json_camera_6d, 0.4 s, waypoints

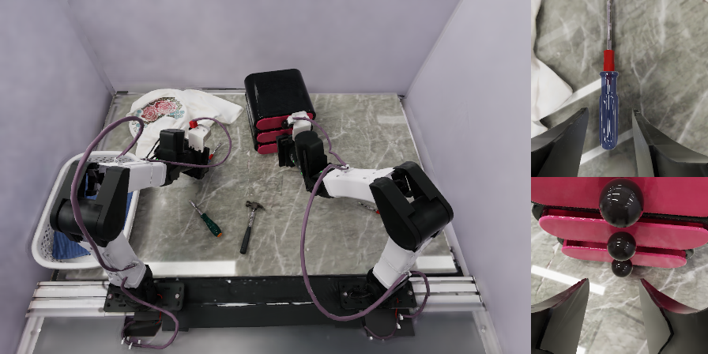R 72 -91 930, -29 -56 78, 95 -27 17, 54. L -212 -40 970, 33 -22 92, 89 39 -23, 46. Camera 860, 2 -50 -86
{"right": {"position": [0.072, -0.091, 0.930], "rotation": [-0.114, -0.785, -0.609, 0.949, -0.267, 0.167], "gripper": 0.054}, "left": {"position": [-0.212, -0.040, 0.970], "rotation": [0.310, -0.895, -0.321, 0.893, 0.390, -0.225], "gripper": 0.046}}

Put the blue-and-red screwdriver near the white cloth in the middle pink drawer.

{"right": {"position": [0.072, -0.091, 0.930], "rotation": [-0.114, -0.785, -0.609, 0.949, -0.267, 0.167], "gripper": 0.055}, "left": {"position": [-0.210, -0.038, 0.988], "rotation": [0.309, -0.884, -0.351, 0.893, 0.397, -0.213], "gripper": 0.046}}
